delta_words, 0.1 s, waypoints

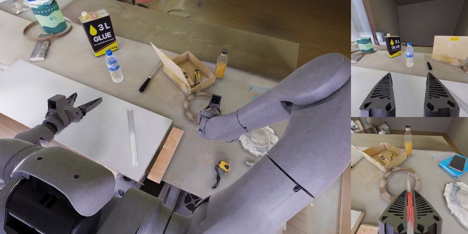R 177 749 515, 19 76 63, 95 0 -30, 18. L -413 691 572, 21 36 91, 97 0 -22, 119. Camera 836, 0 83 56, 100 -1 0

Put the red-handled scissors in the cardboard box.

R right 10 up 20 away 70 tipaway 1 ccw 4 close 13 L right 0 tipaway 0
